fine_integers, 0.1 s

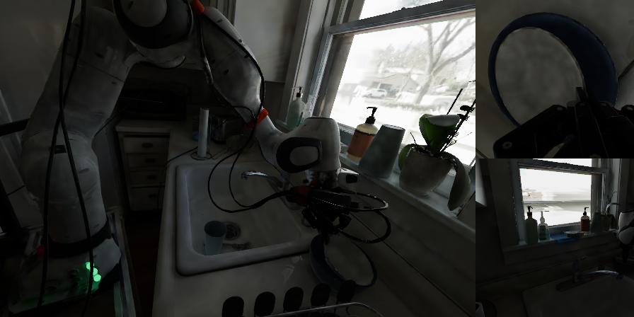R 561 -335 93, 7 -33 -94, -22 92 -33, 4. Camera 85 -500 506, 55 72 -42, 82 -56 11
56083,-33477,9345,-3644,30428,-5250,402

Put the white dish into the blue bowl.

55983,-33120,7541,-3809,30342,-4964,0
